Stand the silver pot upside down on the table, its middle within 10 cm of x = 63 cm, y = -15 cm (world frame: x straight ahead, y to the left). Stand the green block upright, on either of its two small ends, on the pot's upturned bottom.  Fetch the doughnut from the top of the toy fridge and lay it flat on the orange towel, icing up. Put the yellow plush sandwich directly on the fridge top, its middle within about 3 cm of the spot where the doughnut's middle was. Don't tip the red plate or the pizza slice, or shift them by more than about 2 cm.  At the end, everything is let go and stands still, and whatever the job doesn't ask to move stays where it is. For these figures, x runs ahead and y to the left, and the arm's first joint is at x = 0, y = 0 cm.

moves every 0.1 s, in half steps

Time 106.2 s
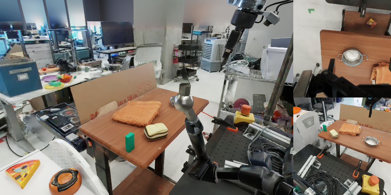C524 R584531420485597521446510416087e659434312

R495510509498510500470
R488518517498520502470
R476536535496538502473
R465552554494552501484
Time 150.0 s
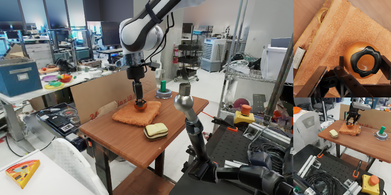C524 R496584417513597481511479403060e578460375

R486524502498492502490
R483514504500492504527
R483510504500492504527
R483508506500492504527
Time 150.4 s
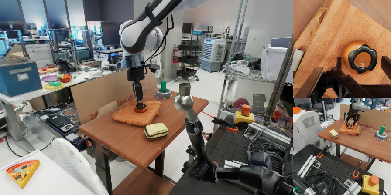C524 R497585417513597480511479403067e578461375

R483508506500492504520
R483508506500492504511
R483510504500494504500
R485510504500494502500
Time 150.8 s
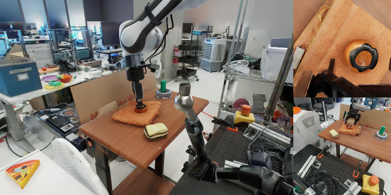C524 R496585417513597480513479403087e578461375

R488510503
R490508501
R496504502
hold
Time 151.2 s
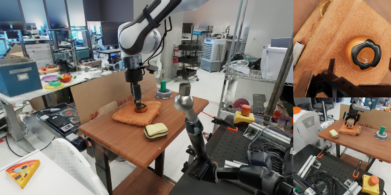C524 R494586417512597480515478403087e577463376

R502498502
R504496502
R504498502
R504498500
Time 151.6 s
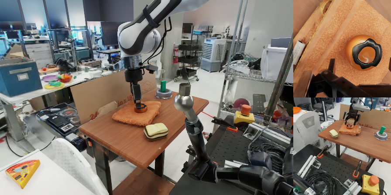C524 R494586417512597481515479403087e577463376

R504498500
R504498500
R504498498
hold
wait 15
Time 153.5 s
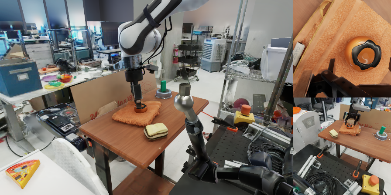C524 R495586417512597481515479403087e577463376

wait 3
R498480502
R498460502
R503428490500500502485
R511404479502502504485
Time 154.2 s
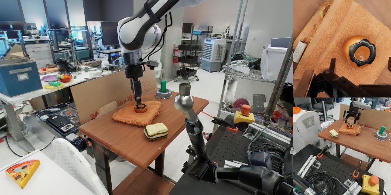C524 R495580417512597481515479403079e579459374

R536422434503502506487
R561448390505504509500
R579476356507504511500
R587494343508504515500
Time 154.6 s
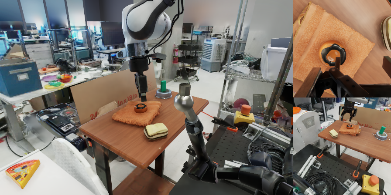C524 R501572403511598483515482403071e587447367

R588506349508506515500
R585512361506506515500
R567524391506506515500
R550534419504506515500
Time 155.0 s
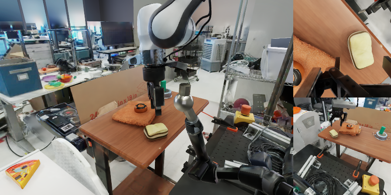C524 R514576383507599487516486402071e596437356

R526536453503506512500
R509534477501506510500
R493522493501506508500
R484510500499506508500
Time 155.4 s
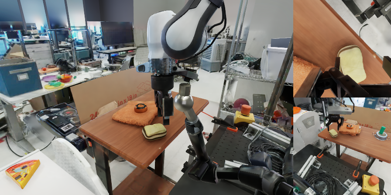C524 R519580378506599488515487402071e597436354

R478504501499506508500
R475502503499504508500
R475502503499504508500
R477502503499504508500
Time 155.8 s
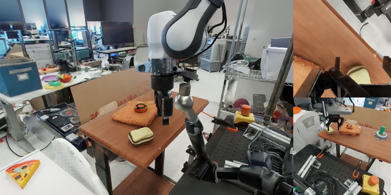C524 R518580378504599488514488402071e597436354

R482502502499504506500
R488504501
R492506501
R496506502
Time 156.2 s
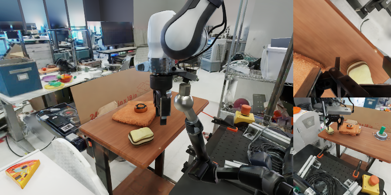C524 R516580378502599488513488402071e597436354

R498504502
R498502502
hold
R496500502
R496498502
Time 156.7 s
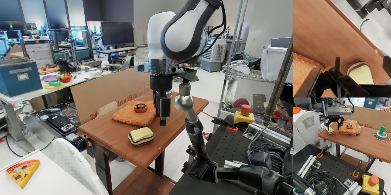C524 R516581378502599488513488402071e596436354

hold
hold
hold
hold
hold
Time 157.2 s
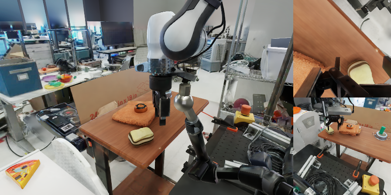C524 R516581378502599488513488402071e596437355

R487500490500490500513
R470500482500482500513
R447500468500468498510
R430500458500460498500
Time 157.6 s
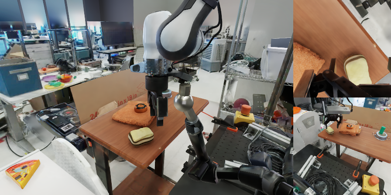C524 R511580375501599488523488403084e594438354

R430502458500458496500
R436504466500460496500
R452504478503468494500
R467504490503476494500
